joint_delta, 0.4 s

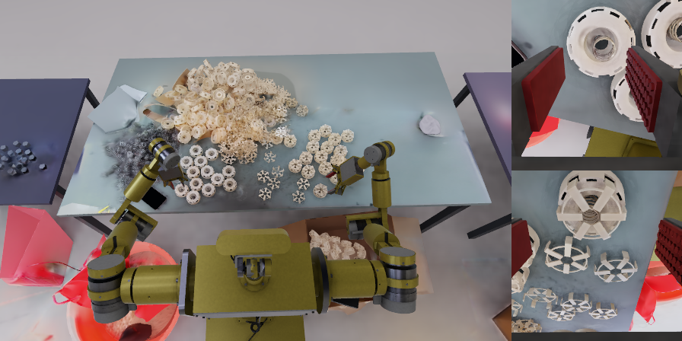R joints -60 82 -96 102 41 -122 -60, 462 -356 86, 1 41 -91, -100 4 0, 75. L joints -128 -80 130 -97 -34 119 -63, 483 341 80, 1 1 -100, 26 -96 -1, 41. Camera -118 4 1367, 46 -2 -89, -3 -100 0

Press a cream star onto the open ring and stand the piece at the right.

R504499503502501496502502 L504503494501495494507501
